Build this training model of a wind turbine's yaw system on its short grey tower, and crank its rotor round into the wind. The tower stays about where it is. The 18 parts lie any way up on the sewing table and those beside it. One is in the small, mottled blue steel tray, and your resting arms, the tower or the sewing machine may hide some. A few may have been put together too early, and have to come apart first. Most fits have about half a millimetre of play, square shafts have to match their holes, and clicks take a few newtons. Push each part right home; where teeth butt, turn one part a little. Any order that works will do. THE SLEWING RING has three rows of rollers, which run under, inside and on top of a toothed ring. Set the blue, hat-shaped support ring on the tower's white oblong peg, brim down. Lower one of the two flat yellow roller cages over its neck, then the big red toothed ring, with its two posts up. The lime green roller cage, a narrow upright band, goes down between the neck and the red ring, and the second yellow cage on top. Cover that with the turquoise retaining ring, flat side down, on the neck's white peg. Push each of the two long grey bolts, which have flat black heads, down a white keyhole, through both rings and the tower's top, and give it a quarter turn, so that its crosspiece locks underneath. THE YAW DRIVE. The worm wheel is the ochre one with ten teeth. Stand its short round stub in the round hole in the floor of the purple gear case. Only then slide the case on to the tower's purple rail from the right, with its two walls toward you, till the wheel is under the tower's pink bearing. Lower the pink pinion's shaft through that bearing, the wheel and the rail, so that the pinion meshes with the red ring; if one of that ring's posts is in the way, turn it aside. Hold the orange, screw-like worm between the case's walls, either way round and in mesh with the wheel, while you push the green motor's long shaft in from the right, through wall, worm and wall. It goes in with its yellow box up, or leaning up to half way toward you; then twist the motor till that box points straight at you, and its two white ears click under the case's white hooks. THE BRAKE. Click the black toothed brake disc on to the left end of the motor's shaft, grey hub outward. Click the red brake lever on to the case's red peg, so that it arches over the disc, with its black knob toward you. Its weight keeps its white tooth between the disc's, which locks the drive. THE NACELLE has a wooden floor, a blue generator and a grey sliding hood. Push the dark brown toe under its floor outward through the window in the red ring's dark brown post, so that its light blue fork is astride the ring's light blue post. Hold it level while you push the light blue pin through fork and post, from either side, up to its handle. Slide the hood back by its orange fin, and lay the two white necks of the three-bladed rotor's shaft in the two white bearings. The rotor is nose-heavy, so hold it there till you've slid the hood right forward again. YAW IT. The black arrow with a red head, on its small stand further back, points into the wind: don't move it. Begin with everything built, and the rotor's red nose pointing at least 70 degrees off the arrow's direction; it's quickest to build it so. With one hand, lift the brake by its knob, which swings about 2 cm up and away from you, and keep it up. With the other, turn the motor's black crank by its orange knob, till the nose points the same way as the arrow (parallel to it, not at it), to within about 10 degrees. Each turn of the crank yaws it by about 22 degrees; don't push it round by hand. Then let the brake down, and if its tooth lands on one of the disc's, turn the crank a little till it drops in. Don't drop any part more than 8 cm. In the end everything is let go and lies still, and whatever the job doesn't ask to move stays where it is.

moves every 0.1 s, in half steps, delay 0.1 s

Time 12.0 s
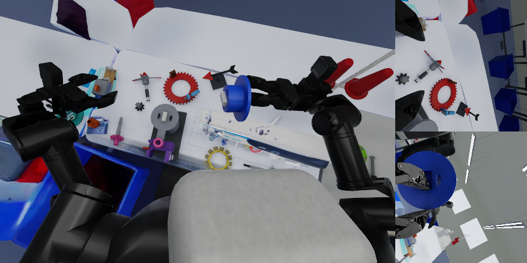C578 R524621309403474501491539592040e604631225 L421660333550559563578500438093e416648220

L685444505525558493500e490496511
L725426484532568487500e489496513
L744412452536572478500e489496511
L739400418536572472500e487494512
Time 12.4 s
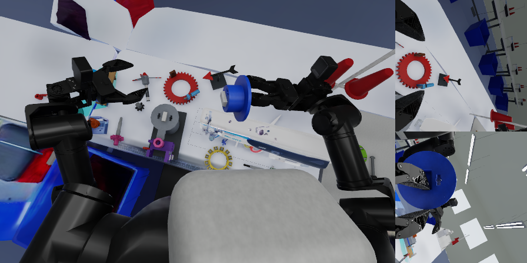C578 R524621309403474501491539592040e604631225 L459647332577542547548510413093e415647222

L716394387531568467500e487494512
L679396372524560465500e488494509
L636404375517550464500e490496509
L591424397511538470500e491496506
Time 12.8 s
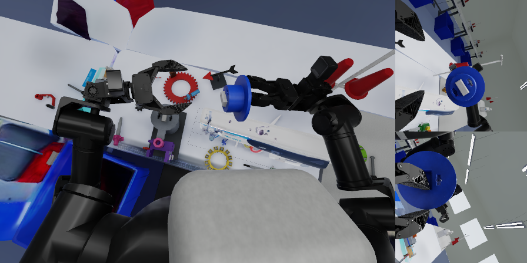C578 R524621309403474501491539592040e604631225 L499625310598513513510524403093e412646224

L551454435506522482500e495498503
L520484474502508493500e499500502
L504498493
L502500499
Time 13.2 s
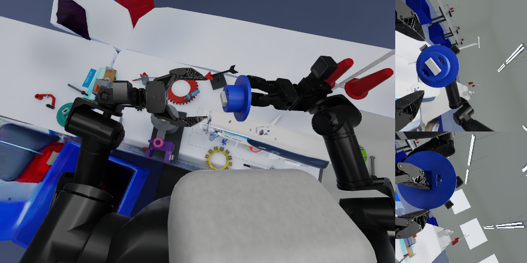C578 R524621309403474501491539592040e604631225 L509616299600502500499527404093e411646225

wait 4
L512502499502500499495
L524502498501500498495
L538500496
L543500499
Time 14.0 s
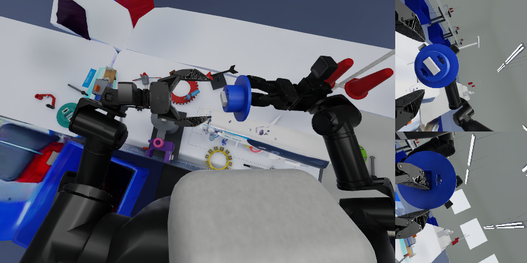C578 R524621309403474501491539592040e604631225 L512617299600501500500528404089e412646226

L541498497
L530498496
L524498498
L520498499
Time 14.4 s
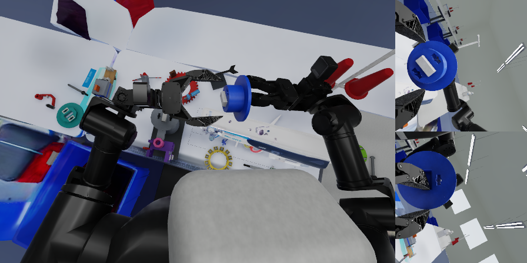C578 R524621309403474501491539592040e604631225 L519617299600501500500527404088e415647228

L518498499
L516498500
L512498499
L510500499
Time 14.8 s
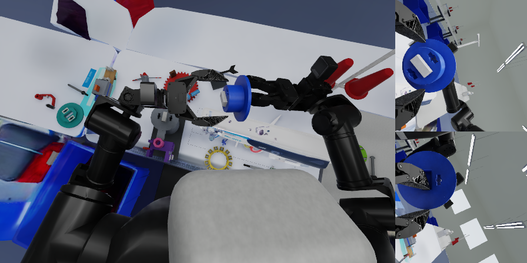C578 R524621309403474501491539592040e604631225 L522617299600501500500528404088e416648230

L510500499
L510500499
L510500499
L506500500502500499470
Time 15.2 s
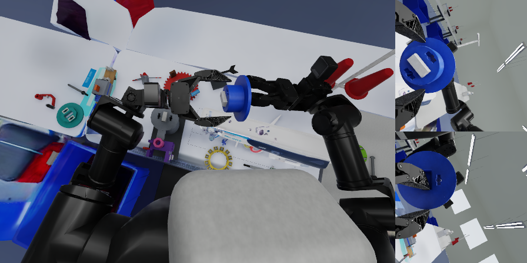C578 R524621309403474501491539592040e604631225 L524617299600501500500528404088e417648230

L502500501502500499470
L501500502500500500475
L500500500500500500487
L500500500500500500487
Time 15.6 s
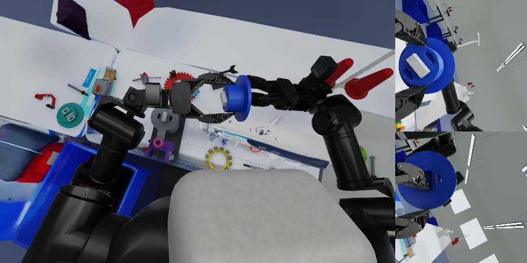C578 R524621309403474501491539592040e604631225 L524617299600501500500528404072e417648231

L500500500500500500487
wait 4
R499500498500498500514
R499500498502498499514
R500500500500500500512
R501504502499502498505
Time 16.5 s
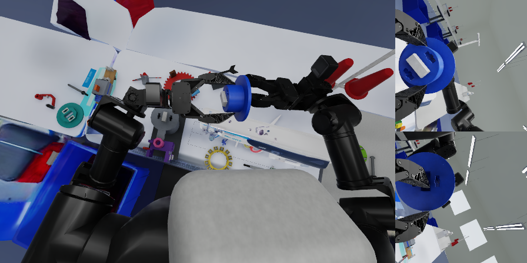C578 R524621309404474500490538592050e604631226 L524617299600501500500528404072e417648231

R500504500
hold
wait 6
R515504502e498500501
R549514506e498502501
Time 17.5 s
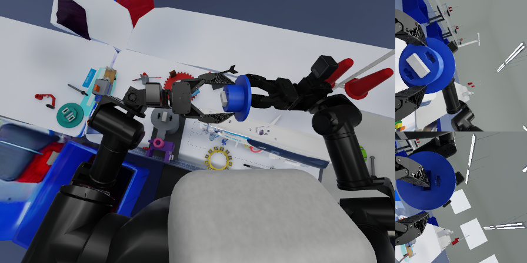C578 R524621309403475501490538592053e604631225 L524617299600501500500528404072e417648231

R585524508e498502499
R605528507e498502499
R600526502e498504499
R568516500e498502499
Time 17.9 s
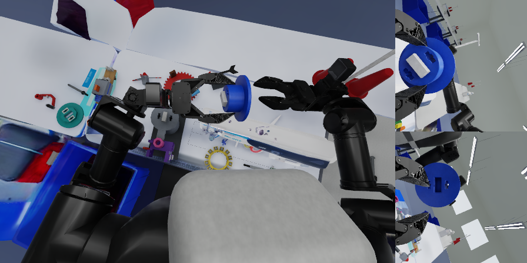C578 R541626309403475500490538592053e604631225 L524617299600501500500528404072e417648231

R529506501e498502501
R506500500
hold
hold
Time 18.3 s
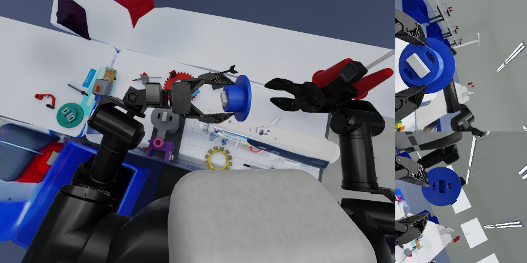C578 R547627309403475501491538592053e604631224 L524617299600501500500528404072e417648232

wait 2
L505502495503504505490e495496512
L513512480511516518490e479486547
L514530467522530536490e460468591
L499550471531536554490e444442623
L469568492536534567490e433414636
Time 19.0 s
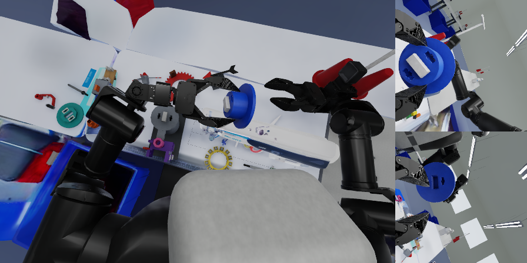C578 R547627309403475501491538592053e604631225 L526622294597519486480536409072e412643242

L433572520537526575490e430390626
L401566549533514576490e433378605
L387544565528502567490e439380574
L393524566520496553490e452398544
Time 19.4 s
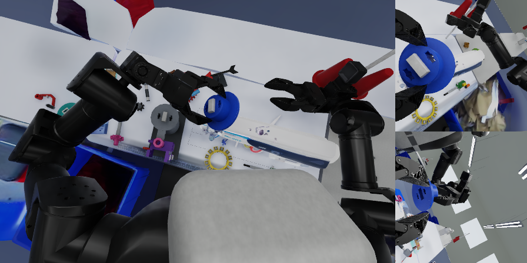C578 R547627309403475501491538592053e604631225 L511635298572567482447536423072e399624264

L426510547513494534490e471434522
L467504523506496515490e487472507
L491502506
hold
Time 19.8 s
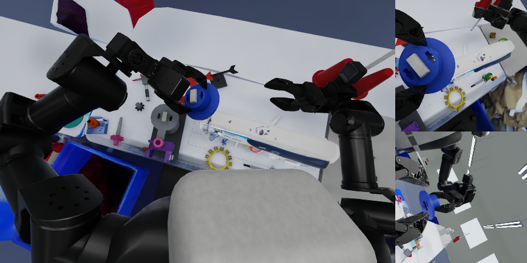C578 R547627309403475501491538592053e604631225 L500637305558581489442531424072e394612270

L497500505
L497500505
L497500505
hold
L490516503502500506490e496496499
L461558502504506522490e489486497
L421606498507514542490e480472495
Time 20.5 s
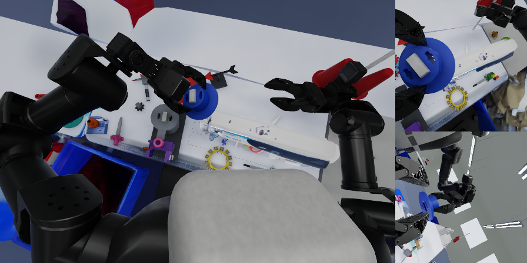C578 R547627309403475501491538592053e604631225 L498640306554583490440530425072e393611269

L384636493507516556490e473464491
L362636487503518559490e472462489
L365612484500516554490e476466488
L404572488499510535490e485478491
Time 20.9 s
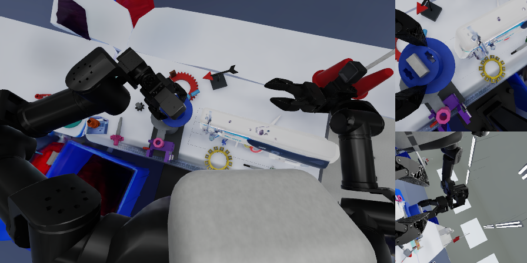C578 R547627309403475501491538592053e604631225 L474664305519598490425508434072e388605268

L459530492500504515490e493490496
L489506497
hold
hold
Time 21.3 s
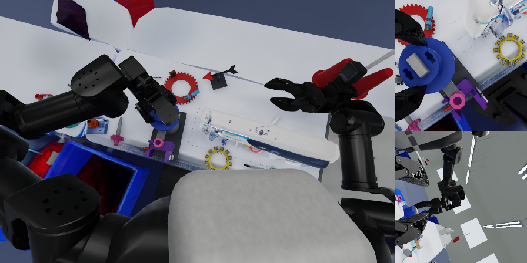C578 R547627309403475501491538592053e604631225 L466671304508599490423500437072e387602267

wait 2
L500506500
L498514501
L498512501
L499510498
L500510500
L500510500
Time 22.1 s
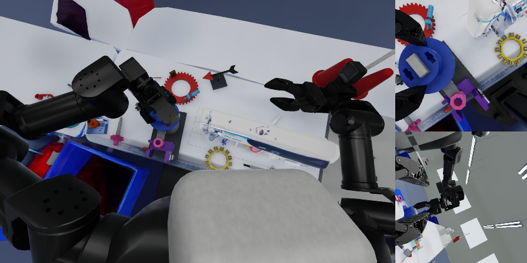C578 R547627309403475501491538592053e604631225 L465672304508599490423500437072e387602267

L499510498
L502510499
L499510498e502492506
L500510500e500490506
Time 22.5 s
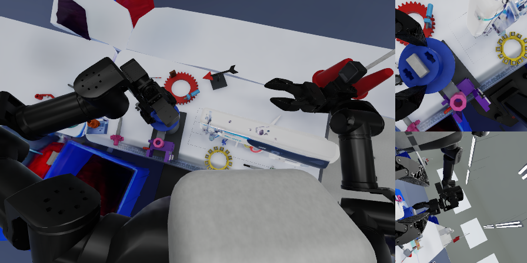C578 R547627309403475501491538592053e604631225 L465674304508599490423500437072e387603266

L498508501
L500506500
hold
hold
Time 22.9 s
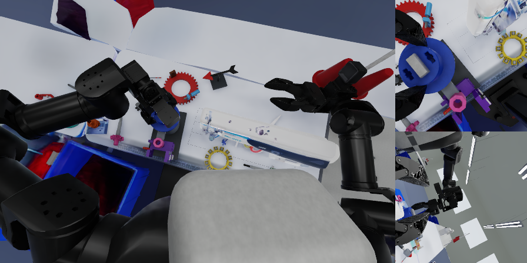C578 R547627309403475501491538592053e604631225 L465675304508599490423500437072e386602267

hold
L500506500
L500508500
L500508500
L500506500
L500504500
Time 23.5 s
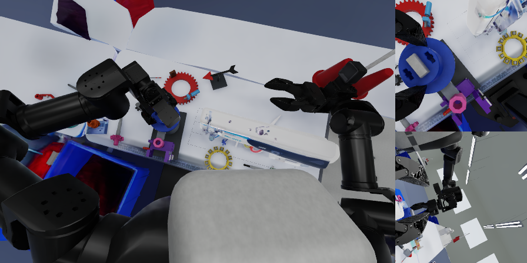C578 R547627309403475501491538592053e604631225 L465676304508599490423500437072e387602267

hold
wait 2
L500502500498498501514
L500502500498498501512
L500502500500500500510
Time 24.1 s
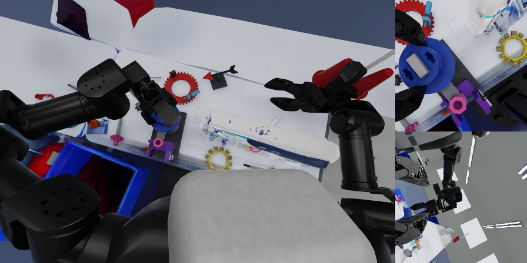C578 R547627309403475501491538592053e604631225 L465677304508599489423499436076e387602267

hold
hold
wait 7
L498480501
L497458503
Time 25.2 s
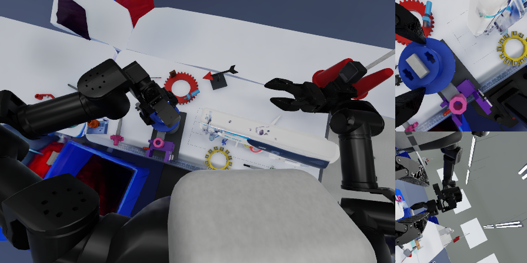C578 R547627309403475501491538592053e604631225 L465677304508599489423499436083e387602267

L497444513
L498444515
L497444513
L497444513
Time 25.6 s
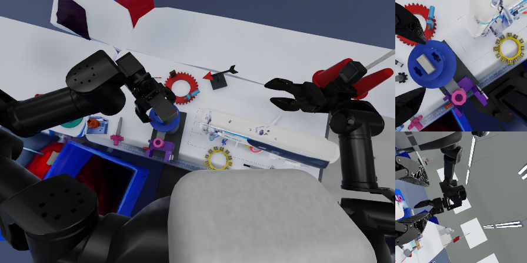C578 R547627309403475501491538592053e604631225 L464667304508599488423498437083e386599267

L499464513
L503486510
L501498504
hold
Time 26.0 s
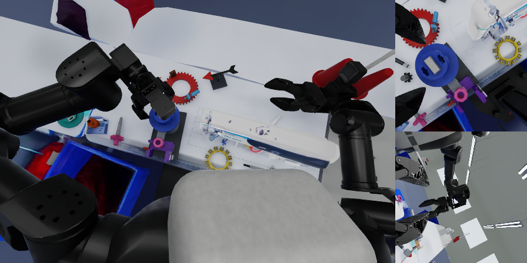C578 R547627309403475501491538592053e604631225 L464662305508599489423499436083e385597268

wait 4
L509500495499498496500e499502498
L529506478494490487500e496502493
L552512453488482476500e490504484
L560516437482476470500e485502475
L558516431482472470500e482500472
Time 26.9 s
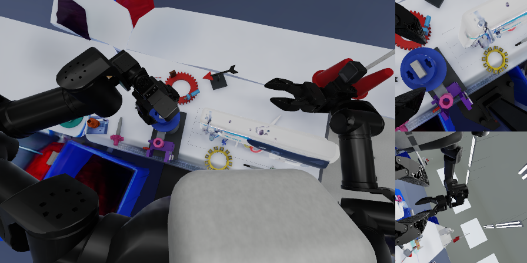C578 R547627309403475501491538592053e604631225 L472663300522596485430505429083e384598266

L546516432481470476500e484498471
L533516437483472484500e486496477
L520516451487476491500e489496482
L510510466491486496500e493498489
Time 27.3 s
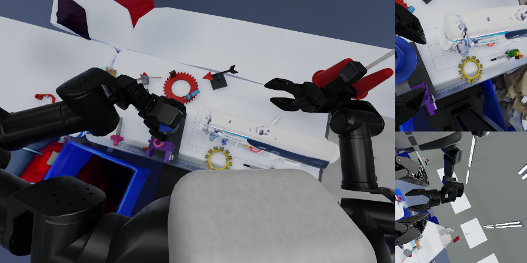C578 R547627309403475501491538592053e604631225 L482666288541589481447506415083e381597261

L502504483496494499500e497498495
L499502496
hold
hold
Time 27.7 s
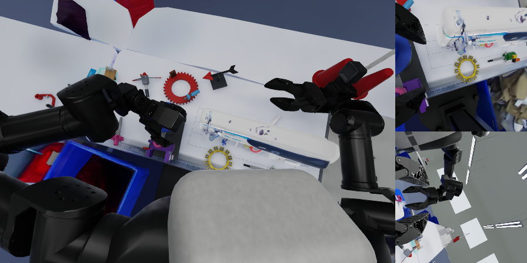C578 R547627309403475501491538592053e604631225 L482667285543588481451504413083e381597260

hold
L507516496498498499500e504516501
L530560488495490497500e519554501
L556610471493482498500e538600496
L576640434489480497500e556628485
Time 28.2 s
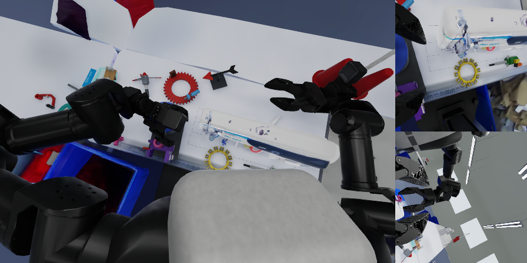C578 R547627309403475501491538592053e604631225 L486674286545588484457505410083e384604259

L585640409487482497500e566630470
L578616403487486499500e563610465
L556570423491492498500e546570471
L526528458e519530487
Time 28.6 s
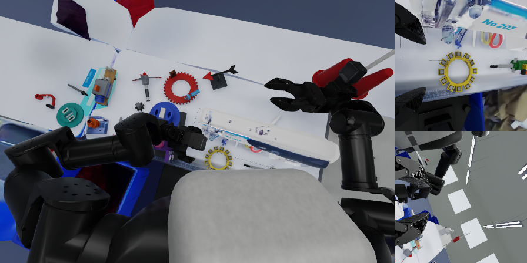C578 R547627309403475501491538592053e604631225 L501698273548587485468501405083e394625255

L505508486
hold
hold
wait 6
L502504499500500500460
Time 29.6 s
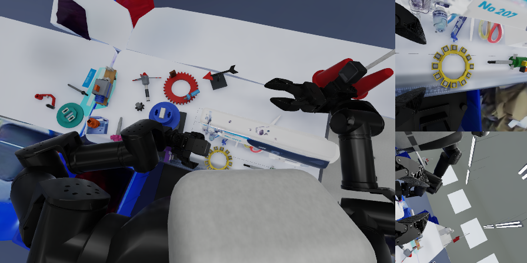C578 R547627309403475501491538592053e604631225 L503700269548586484469500405083e396629253

L504506499500500500460
L506508498500500500460
L506508498500500500471
L506508498500500500483
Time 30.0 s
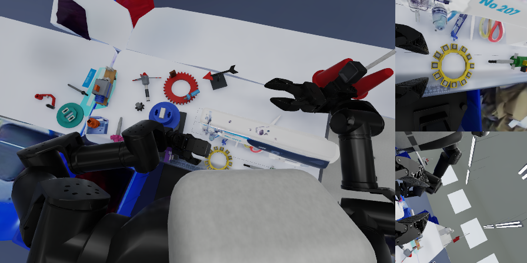C578 R547627309403475501491538592053e604631225 L503702269548586484469500405042e397629253

L506508500500500500491
L512514499
L514520498
L514520496
